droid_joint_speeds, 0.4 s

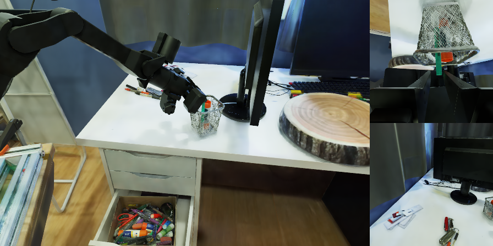R joints 33 133 93 2 21 -162, 543 283 144, 81 11 -57, -11 99 3, 21. Camera 321 -310 489, 22 79 -57, 96 -27 1

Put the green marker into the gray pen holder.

[0.02, -0.48, -0.15, -0.32, 0.03, -0.01, 0.30]
